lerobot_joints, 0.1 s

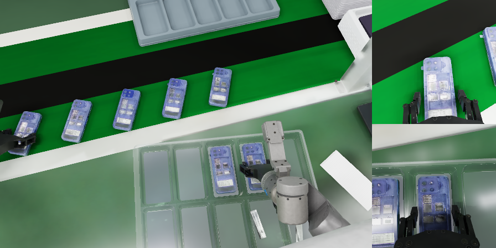R joints -15 16 -27 -115 56 43 -61, 350 -155 23, 54 -8 -84, -15 -99 -1, 59. L joints -47 42 46 -31 -32 17 -42, 593 454 27, 60 -27 -75, -41 -91 0, 65. Camera 132 96 886, 40 -10 -91, -25 -97 0
{"right_j1.pos": -14.8, "right_j2.pos": 15.6, "right_j3.pos": -26.6, "right_j4.pos": -114.6, "right_j5.pos": 55.5, "right_j6.pos": 43.4, "right_j7.pos": -61.5, "right_grip.pos": 81, "left_j1.pos": -46.6, "left_j2.pos": 41.6, "left_j3.pos": 46.2, "left_j4.pos": -31.4, "left_j5.pos": -31.9, "left_j6.pos": 17.4, "left_j7.pos": -41.6, "left_grip.pos": 89}

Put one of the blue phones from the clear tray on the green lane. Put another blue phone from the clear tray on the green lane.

{"right_j1.pos": -15.1, "right_j2.pos": 14.7, "right_j3.pos": -26.1, "right_j4.pos": -114.5, "right_j5.pos": 54.5, "right_j6.pos": 43.6, "right_j7.pos": -61.1, "right_grip.pos": 61, "left_j1.pos": -44.8, "left_j2.pos": 45.9, "left_j3.pos": 45.1, "left_j4.pos": -40.8, "left_j5.pos": -33.5, "left_j6.pos": 22.7, "left_j7.pos": -40.2, "left_grip.pos": 90}
